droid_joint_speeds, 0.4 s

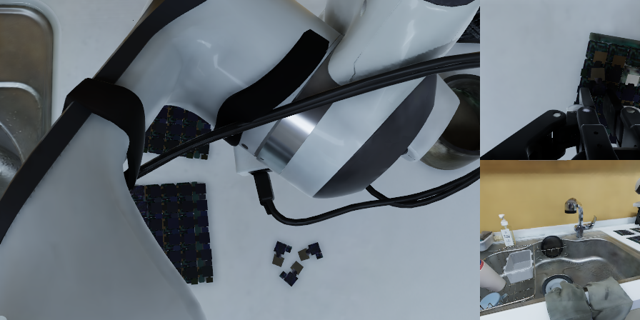R joints -13 46 -23 -75 18 116 47, 639 -361 32, -3 1 -100, 100 8 -3, 15. Camera 453 -208 699, 23 -13 -97, -3 -99 12

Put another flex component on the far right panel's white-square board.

[0.00, 0.09, -0.01, 0.13, 0.02, -0.04, 0.22, 0.99]
